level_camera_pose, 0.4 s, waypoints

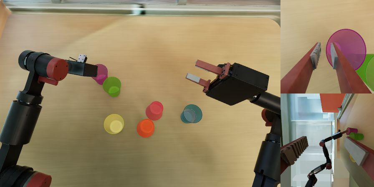R 177 394 213, -91 -1 41, -1 100 0, 69. L -193 603 321, 22 89 40, 96 -14 -23, 19. Camera 682, 4 94 34, 100 -4 0
R544598303409499541499600500069 L452651330522589540596486477019

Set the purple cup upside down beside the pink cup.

R544598303409499541499600500070 L452652330523589540596486477000
